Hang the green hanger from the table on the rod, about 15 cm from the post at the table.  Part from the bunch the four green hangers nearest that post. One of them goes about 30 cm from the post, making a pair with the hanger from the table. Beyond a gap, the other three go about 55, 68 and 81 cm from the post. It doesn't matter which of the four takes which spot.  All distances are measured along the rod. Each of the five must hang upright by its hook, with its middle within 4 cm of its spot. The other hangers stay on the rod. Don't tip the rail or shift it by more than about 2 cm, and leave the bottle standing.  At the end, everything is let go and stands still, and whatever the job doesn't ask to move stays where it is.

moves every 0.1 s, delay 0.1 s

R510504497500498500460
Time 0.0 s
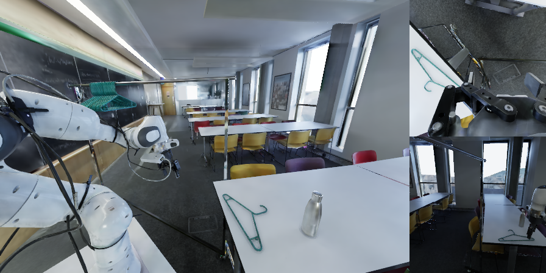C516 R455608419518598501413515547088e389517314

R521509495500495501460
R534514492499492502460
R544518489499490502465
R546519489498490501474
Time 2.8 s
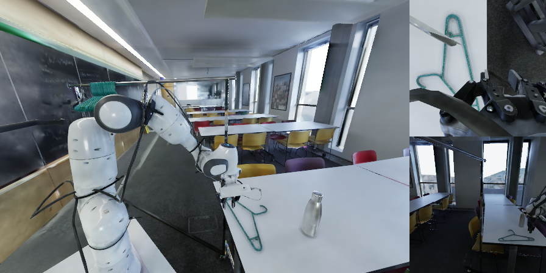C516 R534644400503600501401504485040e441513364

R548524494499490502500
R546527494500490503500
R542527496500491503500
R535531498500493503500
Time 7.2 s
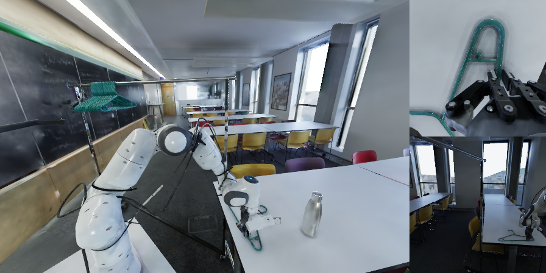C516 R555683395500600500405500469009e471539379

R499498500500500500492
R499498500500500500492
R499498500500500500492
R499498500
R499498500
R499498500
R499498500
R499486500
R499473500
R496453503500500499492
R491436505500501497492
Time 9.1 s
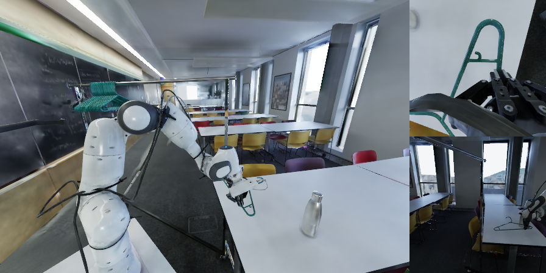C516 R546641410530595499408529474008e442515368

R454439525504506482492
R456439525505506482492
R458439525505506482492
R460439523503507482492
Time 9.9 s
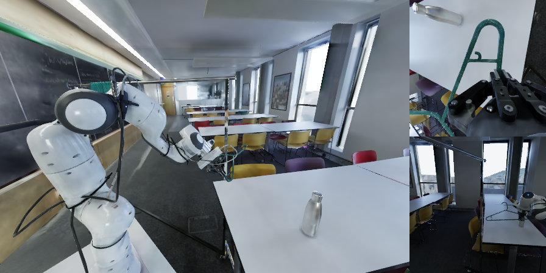C516 R525607431563577499424563484008e422507346

R472439524502507479492
R476437526502507478492
R479435529502506478492
R481435532502506478492
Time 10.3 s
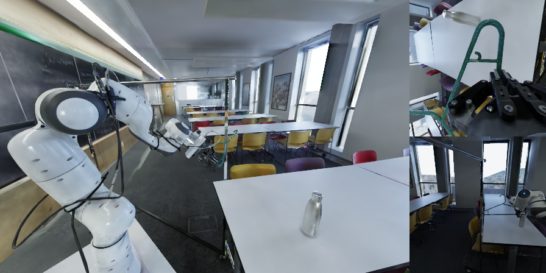C516 R516590439577564497436576489008e416507343

R483435534502506477492
R485435536502507477492
R487436538502507477492
R489438541502507478492
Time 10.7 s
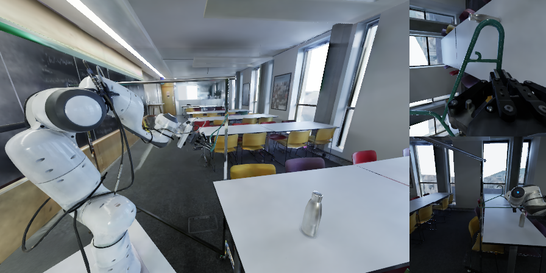C516 R508571448588547494453588492008e414507345

R491439545502507478492
R493440547502507478492
R493440549502506478492
R493441550503506478492
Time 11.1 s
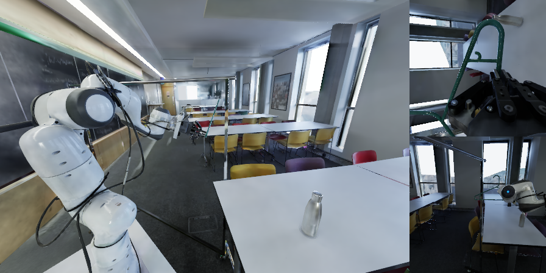C516 R503554460595529490471595495008e414507353

R493441551503506478492
R492440551503507478492
R493447546503506480492
R494455541503506483492
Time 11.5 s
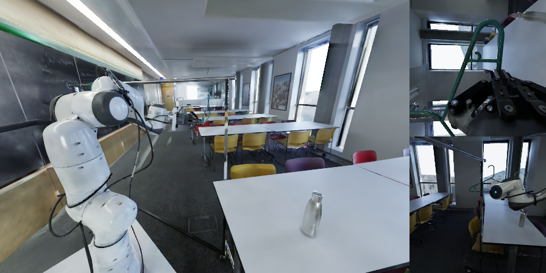C516 R500537472599510486490599496008e416509364

R498471529503504488492
R501482518503503492492
R502489510503502494492
R501490506502502495492
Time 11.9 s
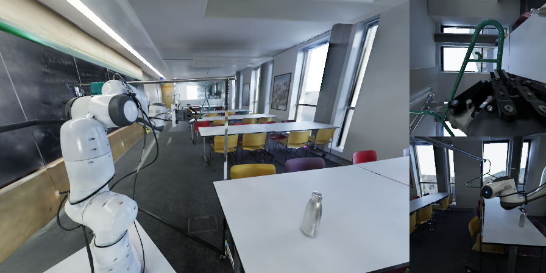C516 R499532478599504484496600498008e418511371

R500491504502502495492
R500491504502501495492
R499494504502501496492
R499497503
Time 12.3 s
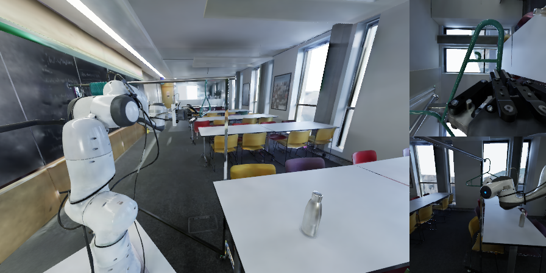C516 R499530479599500483499600499008e418511373

R500499502
hold
hold
hold
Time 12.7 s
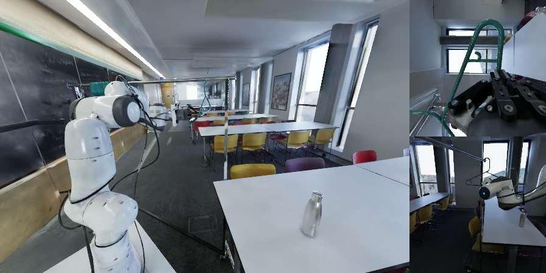C516 R499530479598499482501600500008e419511374

hold
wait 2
R498490504
R498480508
R496465517
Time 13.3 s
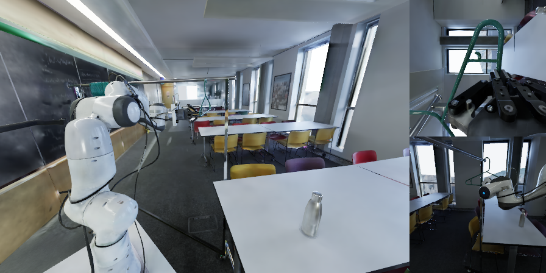C516 R499528480598499483501600501008e419512374

R496454525
R499458535
R502467543498500502492
R504482536
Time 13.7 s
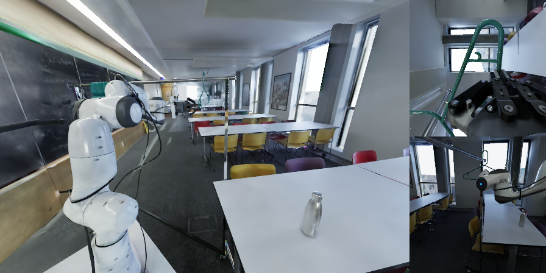C516 R497514487599499484502600502008e419514379

R507493539
R508499541
R506500533
R506506531
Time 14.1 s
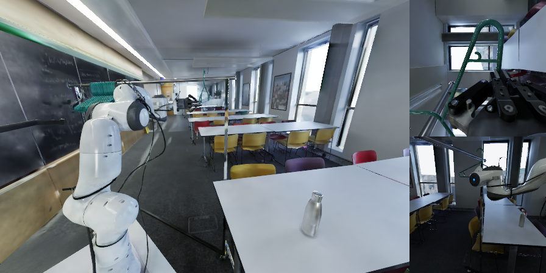C516 R498512496599499484501600501008e421518387

R506510527
R505509521
R504511514
R502512508
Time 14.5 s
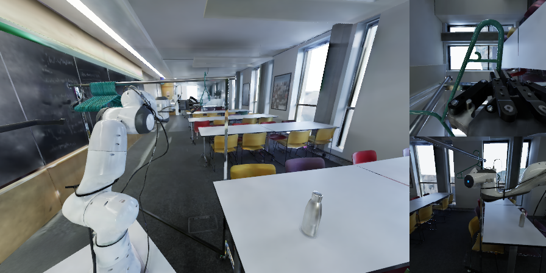C516 R499516503599499484501600501008e422523394

R501511504
R501508502
R500507501
R500508500
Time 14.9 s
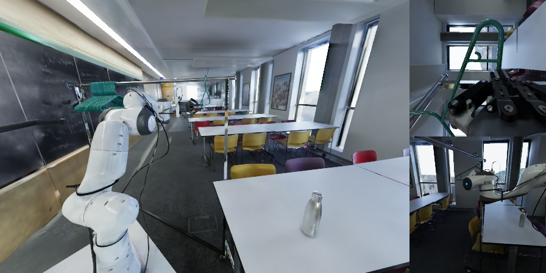C516 R500519504599500483500600500008e423524397

R500510500
R500512499
R500512498
R500510498
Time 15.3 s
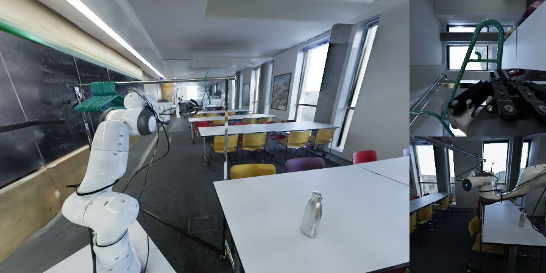C516 R500521505599500483500600500008e423525397

R500507497
R500505497
R500504497
R500504497
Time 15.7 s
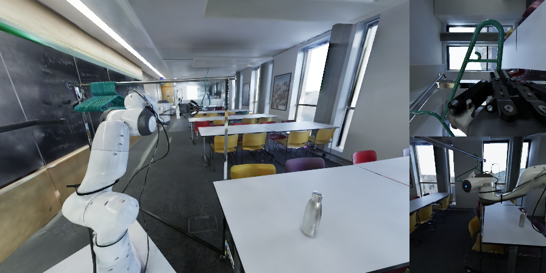C516 R500522505599500483500600500008e423525397

R500504497
R500504497
R500503497
R500501497
R500501497
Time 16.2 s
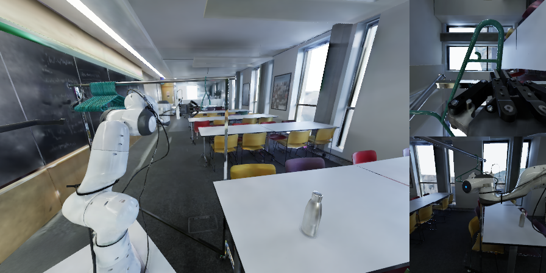C516 R500523505599499483501600500008e423525397

R500500497
R500500497
R501500498
hold
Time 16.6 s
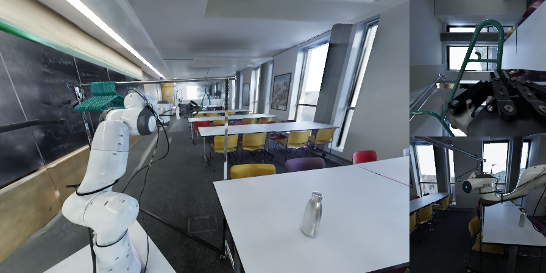C516 R500523504599499483501600499008e423525397

hold
hold
hold
R500500502
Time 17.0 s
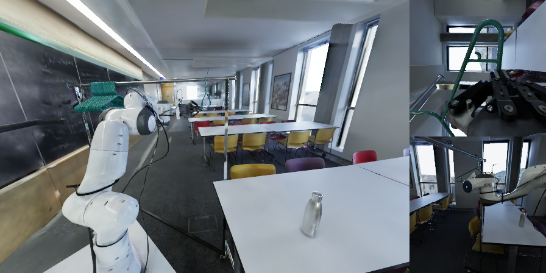C516 R500523503598500483500600499008e423524396

R500500502
R500500502
R501500502
hold
R501500501500500500521
R500500501500500500521
R500500501500500500521
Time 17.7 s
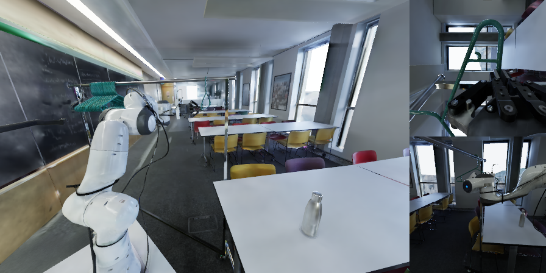C516 R500523504599500483500600500018e423524396

R500500501500500500512
hold
hold
hold
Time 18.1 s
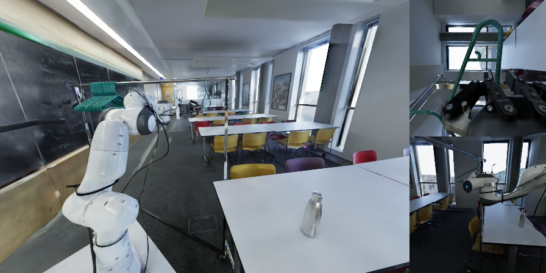C516 R500523504599500483500600500030e422524396

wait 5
R488500503
R475501505
R462506504500498503494
R453511501499497506494
R453514496499496508500
R456519489498494511500
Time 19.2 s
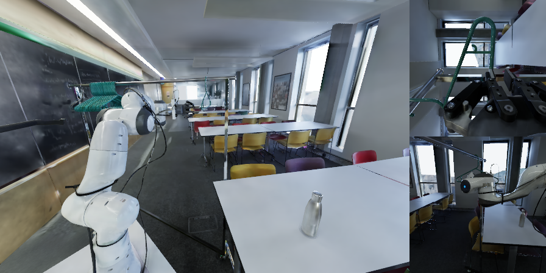C516 R488526507599506488494600500024e420523395

R460524482498492514500
R468522480498492513500
R469524479498491513500
R469526478498490514500
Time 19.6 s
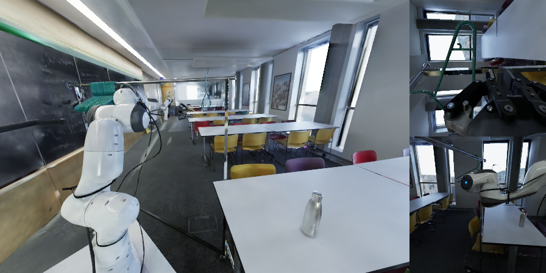C516 R477532505598521496479598498024e417519389

R473526480498490513500
R470526479498490513500
R468526478498490514500
R470524479498491513500
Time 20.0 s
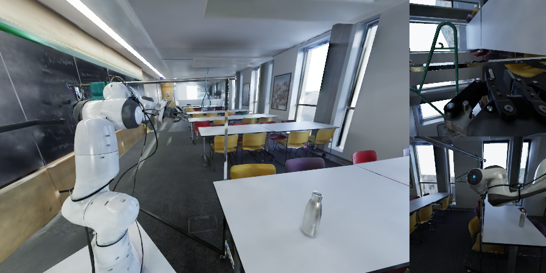C516 R467540502593536506464593494024e415514379

R467522479499490513500
R465521479499490513500
R465521479499491513500
R463519478499491513500
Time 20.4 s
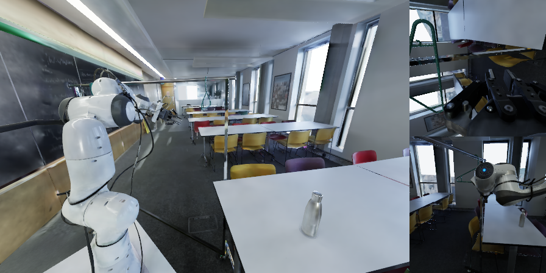C516 R455546499585550515450586490024e413510370

R461518478499491514500
R461517479500491514500
R460516479500492514500
R459515479500492513500
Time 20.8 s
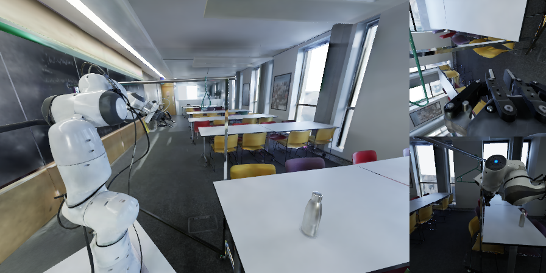C516 R443551496575562522439578487024e411508363

R459515479500492513500
R458514480501492513500
R458513480501492514500
R459512480501493514500
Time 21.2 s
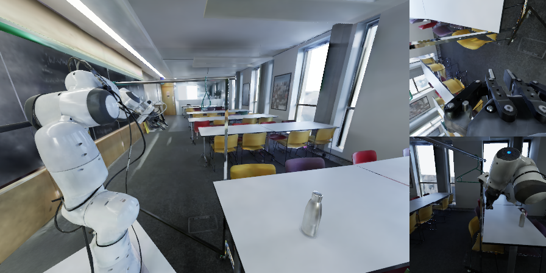C516 R427555493561573530428567483024e409507355

R458510480501493514500
R458508481501493514500
R459507482501493514500
R459505482502494515500
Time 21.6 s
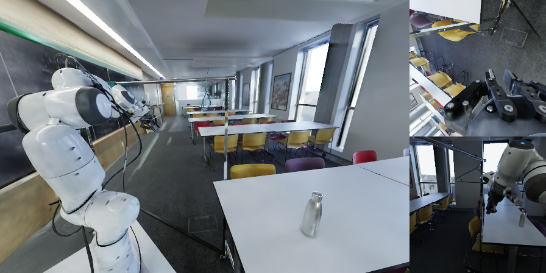C516 R413556489546581536419555479024e408507348

R459504482502494515500
R459503482502495515500
R459502483502495515500
R458501483502495515500
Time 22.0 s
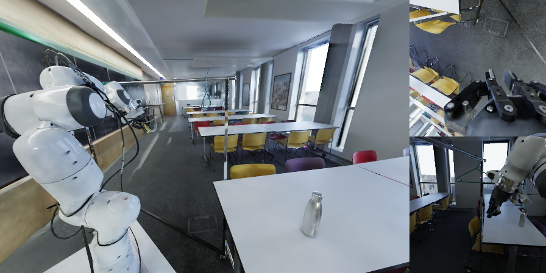C516 R400556486532586540413543477024e408507343

R459501484502495515500
R459499485503495516500
R459498485503496517500
R461498486502496516500
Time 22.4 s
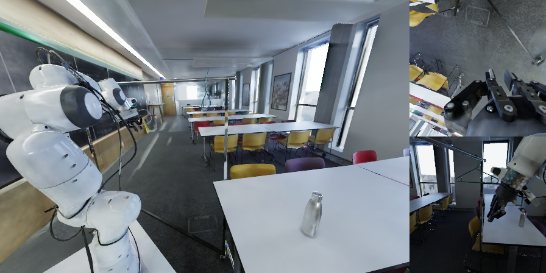C516 R384554483512589545407526474024e408507338

R461496486502496517500
R459494487502497517500
R463494488502497516500
R462493489502498517500
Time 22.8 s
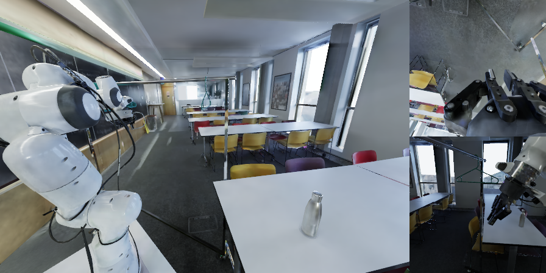C516 R370550480494587548405509472024e409507335

R461492490502498519500
R467493491502499517500
R466492492502500518500
R464490493501500520500
